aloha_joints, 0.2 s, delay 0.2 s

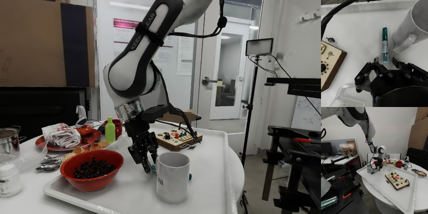R joints 7 58 -3 -90 3 124 2, 547 45 21, -44 -2 -90, -1 100 -1, 52. Camera 338 484 307, 39 -90 -19, -92 -40 3
[0.116, 1.021, -0.051, -1.575, 0.058, 2.157, 0.031, 0.62]

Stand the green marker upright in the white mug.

[0.112, 1.014, -0.048, -1.593, 0.061, 2.183, 0.026, 0.10]
